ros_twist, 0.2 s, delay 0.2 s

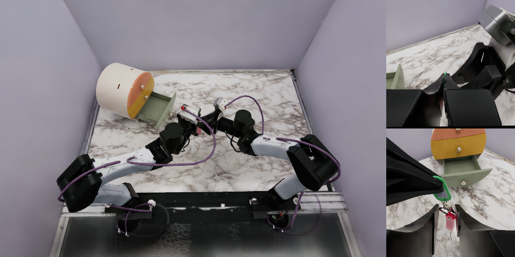R 302 7 191, 46 89 -5, 88 -46 -9, 29. L 292 19 251, 87 -49 -1, -49 -87 -1, 2. Camera -173 44 954, 50 -1 -87, -2 -100 0

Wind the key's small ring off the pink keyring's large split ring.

right_twist: {linear: {x: 0.002, y: -0.001, z: -0.002}, angular: {x: 0.02, y: 0.01, z: 0.02}}
right_gripper: {position: 0.019}
left_twist: {linear: {x: 0.000, y: 0.000, z: 0.000}, angular: {x: 0.00, y: 0.00, z: 0.00}}
left_gripper: {position: 0.000}
